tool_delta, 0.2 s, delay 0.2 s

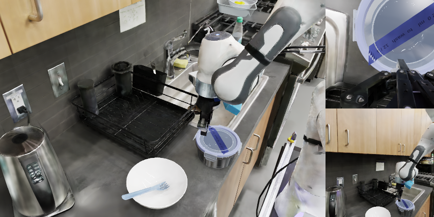R 140 634 710, 0 100 1, -36 0 -93, 0. Camera 726, 0 60 80, 100 0 0

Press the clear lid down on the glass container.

R491500486500501502500
